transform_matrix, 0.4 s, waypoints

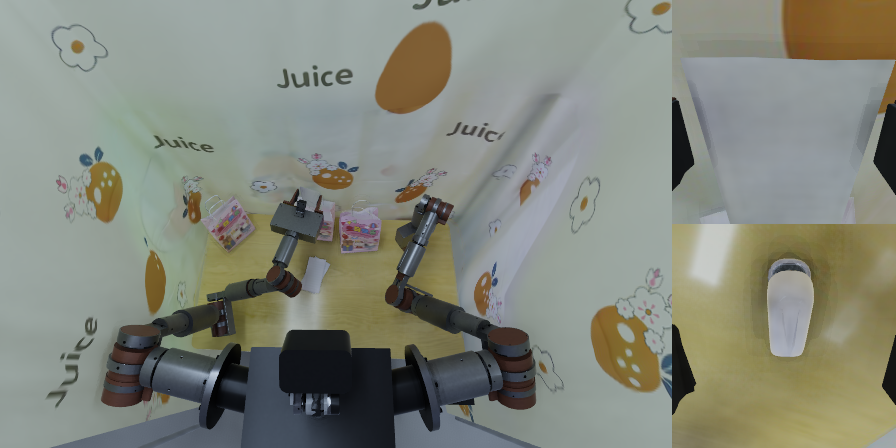R 457 -328 78, -12 -7 -99, 47 -88 1, 72. L 514 61 344, 95 -28 -14, -28 -96 0, 70. Camera 1 -24 1309, 40 0 -92, 1 -100 1
right matrix: 0.876 0.467 -0.124 0.457 0.461 -0.884 -0.073 -0.328 -0.143 0.007 -0.990 0.078; gripper: 0.072
left matrix: 0.131 -0.283 0.950 0.514 -0.039 -0.959 -0.281 0.061 0.991 0.000 -0.137 0.344; gripper: 0.070

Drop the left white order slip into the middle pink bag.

right matrix: 0.876 0.467 -0.123 0.457 0.461 -0.884 -0.074 -0.329 -0.143 0.008 -0.990 0.078
left matrix: 0.128 -0.284 0.950 0.512 -0.038 -0.959 -0.281 0.061 0.991 0.000 -0.134 0.336; gripper: 0.067
